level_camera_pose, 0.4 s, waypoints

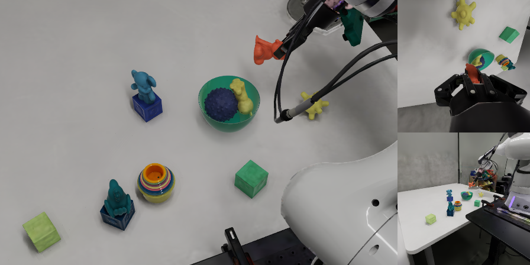R 196 964 914, -57 81 -11, -31 -34 -89, 30. Camera 1135, 0 82 57, 100 0 0
R549741479443581489469466411030

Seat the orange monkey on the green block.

R538731445484589458430460442000
